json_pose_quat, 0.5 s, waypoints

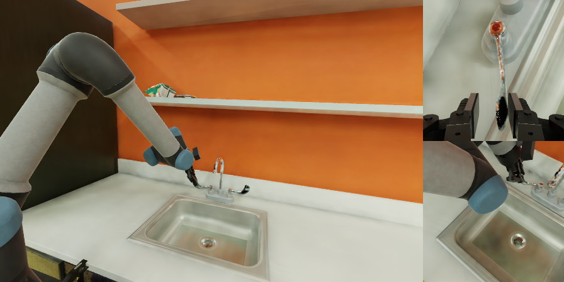R 654 -140 98, 35 -29 -89, -87 -46 -19, 26. Camera -128 -468 456, 94 30 -17, 31 -95 5
{"arm": {"position": [0.654, -0.140, 0.098], "rotation": [0.031, 0.823, -0.517, 0.231], "gripper": 0.026}}

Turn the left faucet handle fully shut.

{"arm": {"position": [0.685, -0.128, 0.096], "rotation": [-0.011, 0.715, -0.659, 0.233]}}
